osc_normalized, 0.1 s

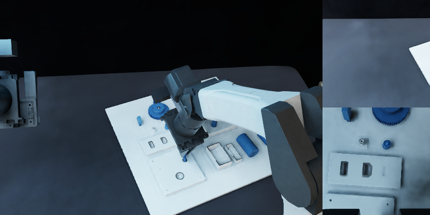R 355 -110 43, 35 14 -93, 37 -93 0, 9. L 338 243 220, 72 -3 -69, -3 -100 0, 74. Camera -119 3 709, 69 -8 -72, -10 -99 1

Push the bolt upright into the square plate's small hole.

[0.000, 0.000, 0.000, 0.001, -0.003, 0.000, 1.00, 0.000, 0.000, 0.000, 0.000, 0.000, 0.000, -1.00]
